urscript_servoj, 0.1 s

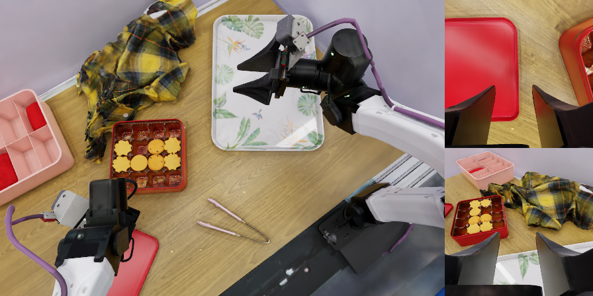R joints -8 80 39 40 -54 -1, 389 -218 228, 69 72 -2, 72 -69 -2, 51. L joints -30 96 62 -42 -26 -60, 307 185 63, 40 28 -87, 55 -83 -2, 52. Camera 150 -5 752, 24 -16 -96, -58 -82 -1
servoj([-0.1357, 1.4044, 0.6750, 0.7057, -0.9429, -0.0119]) # right
rq_move(102) # right
servoj([-0.5251, 1.6834, 1.0811, -0.7299, -0.4606, -1.0518]) # left
rq_move(97) # left

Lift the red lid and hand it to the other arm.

servoj([-0.1399, 1.3941, 0.6773, 0.7072, -0.9437, -0.0042]) # right
rq_move(103) # right
